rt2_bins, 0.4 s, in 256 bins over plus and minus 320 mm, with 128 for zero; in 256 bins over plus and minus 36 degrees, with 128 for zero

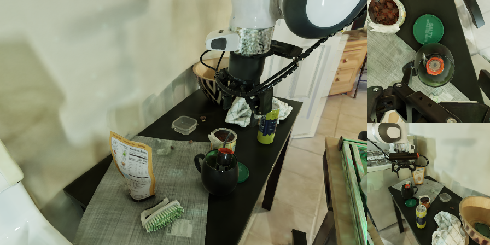R 391 80 227, 2 -2 -100, -84 54 -3, 88. Camera 297 578 537, 37 -75 -55, -91 -42 -4

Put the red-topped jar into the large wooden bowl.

0 130 132 121 129 130 150 0
